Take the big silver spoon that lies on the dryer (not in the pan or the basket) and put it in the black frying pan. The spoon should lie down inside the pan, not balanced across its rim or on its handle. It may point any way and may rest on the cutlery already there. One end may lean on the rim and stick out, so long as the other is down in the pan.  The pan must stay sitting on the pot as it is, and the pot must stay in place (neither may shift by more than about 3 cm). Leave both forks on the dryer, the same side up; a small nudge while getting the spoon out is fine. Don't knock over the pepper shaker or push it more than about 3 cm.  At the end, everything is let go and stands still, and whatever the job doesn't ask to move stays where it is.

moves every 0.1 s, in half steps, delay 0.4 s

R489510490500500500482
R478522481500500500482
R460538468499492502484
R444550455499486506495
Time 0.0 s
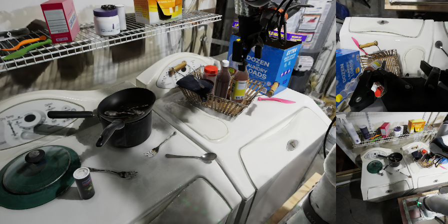C535 R568577423523597508429522433088e616502316

R422574436497470512500
R407590420495460515500
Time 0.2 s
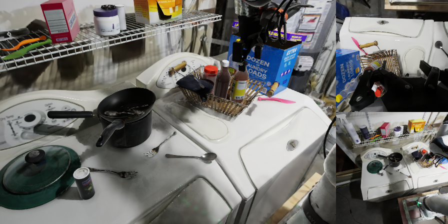C535 R567578422523597507429522433075e616502316

R400604408492446516500
R400608403491438520500
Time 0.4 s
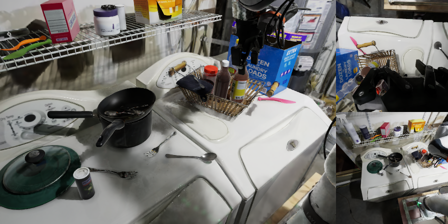C535 R565580421523597508430522432070e616502316

R402612403489432519500
R403612405486430520500
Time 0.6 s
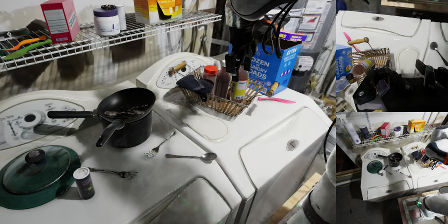C535 R557587416520598508436519425070e617502317

R406616409485432517500
R406620413484436515500
